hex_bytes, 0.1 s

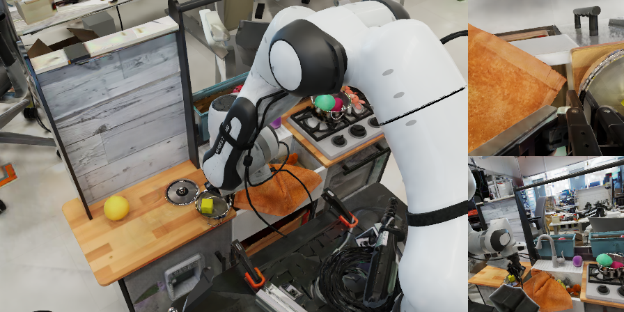R -14 967 760, 1 100 1, -90 1 -43, 9. Camera 992, 0 72 69, 100 0 0

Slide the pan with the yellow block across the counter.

7F7800801800800800AE3
